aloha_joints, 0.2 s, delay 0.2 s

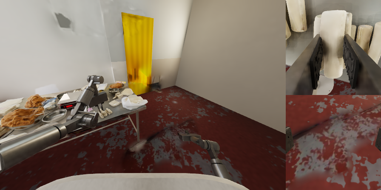R joints 110 -76 -85 -78 17 52 -9, 606 -445 -240, 73 -2 -68, -1 -100 2, 94. L joints -155 -98 93 -56 1 121 -57, 653 404 57, -1 0 -100, 76 -65 -1, 20. Torso joints 114. Base. Camera 53 -1 573, 87 0 -50, 0 -100 0
[-2.700, -1.702, 1.622, -0.969, 0.010, 2.114, -0.998, 0.22, 1.913, -1.332, -1.481, -1.353, 0.294, 0.909, -0.163, 1.00, 0.114, 0.000, 0.000, 0.000]

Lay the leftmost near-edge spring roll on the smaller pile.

[-2.706, -1.703, 1.622, -0.959, 0.006, 2.107, -0.971, 0.18, 1.913, -1.332, -1.481, -1.353, 0.294, 0.909, -0.163, 1.00, 0.114, 0.000, 0.000, 0.000]
